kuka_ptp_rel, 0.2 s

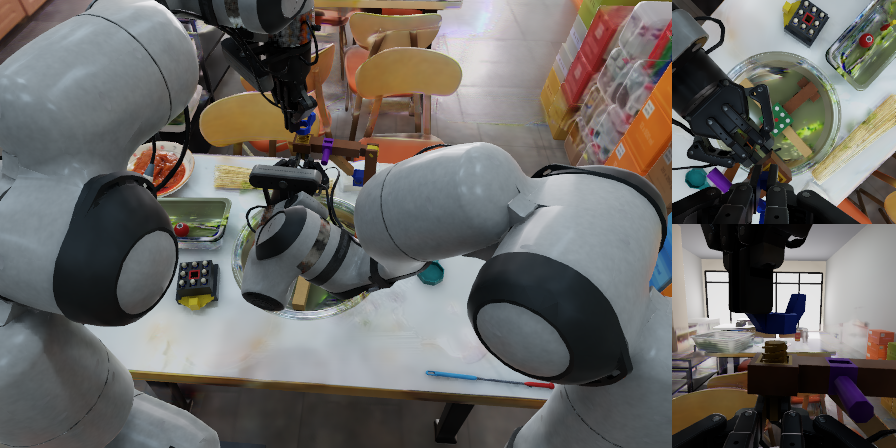R joints 26 12 27 -128 -119 109 141, 557 119 338, 100 -6 -1, -6 -100 0, 15. L joints -16 0 0 -96 1 96 -148, 543 134 426, 0 3 -100, 74 67 2, 9. Camera -120 -2 952, 63 5 -78, 8 -100 0

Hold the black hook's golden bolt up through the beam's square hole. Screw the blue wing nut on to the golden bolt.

R: GRIP(0.7)
L: PTP_REL {A1 0.03, A2 -0.06, A3 0.00, A4 -0.58, A5 0.00, A6 0.51, A7 0.04}
L: GRIP(0.0)
